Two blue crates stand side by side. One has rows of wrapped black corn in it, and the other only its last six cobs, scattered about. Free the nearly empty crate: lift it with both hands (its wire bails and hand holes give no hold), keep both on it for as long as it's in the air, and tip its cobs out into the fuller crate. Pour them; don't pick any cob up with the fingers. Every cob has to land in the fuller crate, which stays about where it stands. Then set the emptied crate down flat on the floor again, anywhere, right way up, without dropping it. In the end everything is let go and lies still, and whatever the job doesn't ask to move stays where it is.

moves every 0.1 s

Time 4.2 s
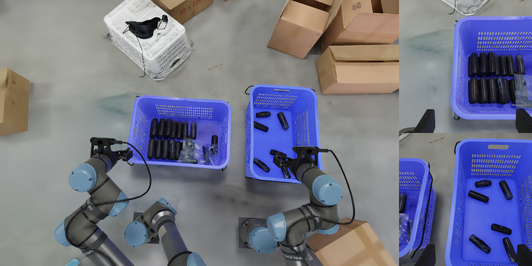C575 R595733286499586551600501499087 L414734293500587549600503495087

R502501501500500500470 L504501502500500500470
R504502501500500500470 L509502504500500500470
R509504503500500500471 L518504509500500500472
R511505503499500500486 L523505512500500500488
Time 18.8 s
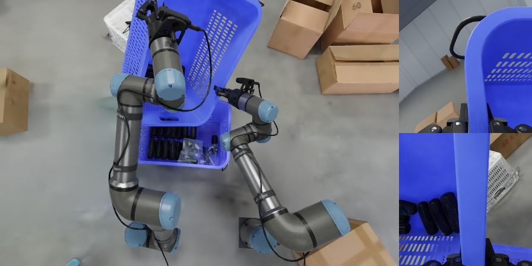C575 R519737369442552563577561520019 L470631388484506599582556510018

R438531543507503516490 L507496517509504516490
R441528541509504516490 L512496511510505516490
R500500500500500500490 L500500500500500500490
R500500500500500500490 L500500500500500500490
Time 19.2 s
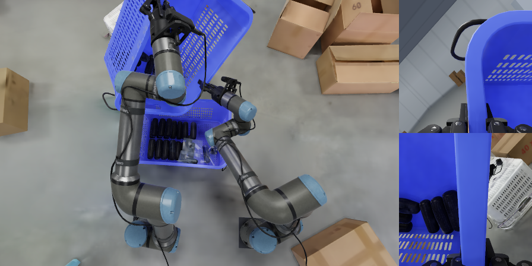C575 R506743378439542567570568522019 L470631392486499599576564512018

R508498496 L492506498494497491490
R486507509503501505490 L500502502
R492503504502501504490 L501498501
R493500506503501505490 L496497497
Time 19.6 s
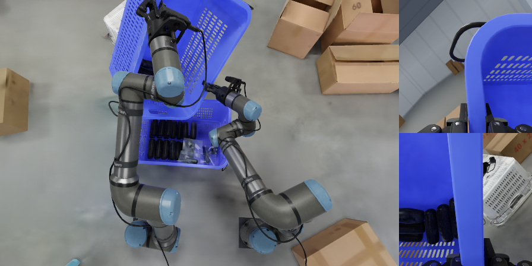C575 R509744377439543567571567521019 L468633392483503599578562511018

R498498496502500503490 L499494498
R495501501502500504490 L498496498
R501498495 L500494499
R501502498 L496497497
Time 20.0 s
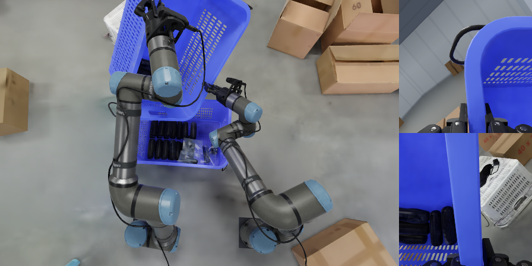C575 R508743376438540567569569522019 L467633392484503599578561511019

R501502499 L493497494
R500502500 L490498491
R500502499 L490496490
R500502499 L489496490
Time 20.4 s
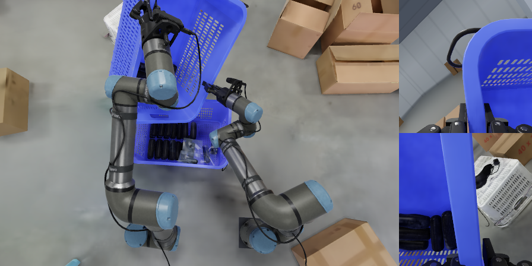C575 R508743376438540567569569522019 L463634390484504599578562510020

R500503499 L493494492
R500504499 L497494495
R500504499 L501493497
R500504500 L501493497
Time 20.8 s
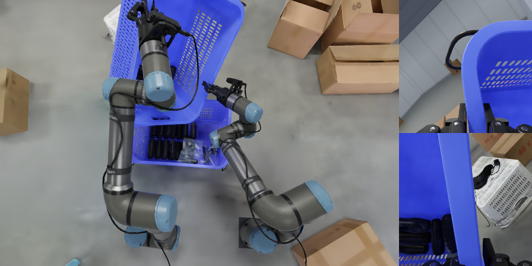C575 R508742376438540568569569523020 L462634389484504599578562510020

R496506503500501501490 L501493498503500501490
R492508506501501502490 L502493499503501502490
R481513513503502505490 L505492499505502505490
R500500500500500500490 L500500500500500500490
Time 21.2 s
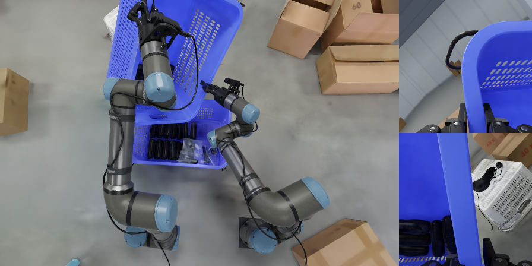C575 R505743378438536569567571523020 L462634389484502599576564511020

R500500500500500500490 L500500500
R505500496 L493506500498499498490
R498504499 L497503500
R505499494 L498499500
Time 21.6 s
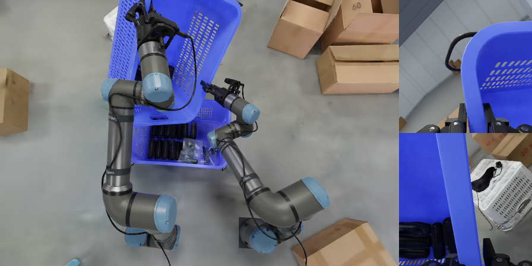C575 R506743377438537569567570523020 L460635389484503599577563511021

R506498495 L501498501
R503499498 L496498499
L492500498
L488501497
